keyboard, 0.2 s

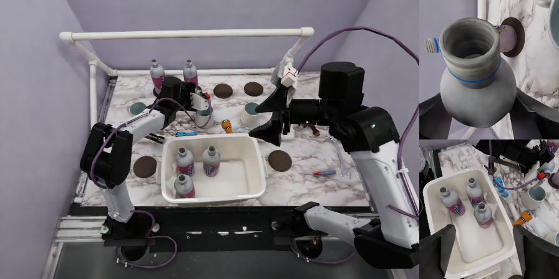R 121 465 321, -90 33 28, 30 1 95, 73. L -102 698 626, 40 45 80, 6 86 -51, 64. Camera 855, 0 87 49, 100 0 0

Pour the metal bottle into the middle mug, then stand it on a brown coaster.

L> d6 r6 w4 i5 e4 j13 x7
